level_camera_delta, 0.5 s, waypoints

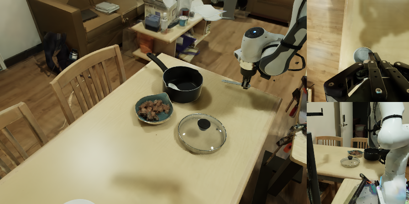R 487 747 904, 24 96 17, -42 26 -87, 5. Camera 800, 1 69 72, 100 -2 0

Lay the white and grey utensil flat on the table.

R491528509503503502495
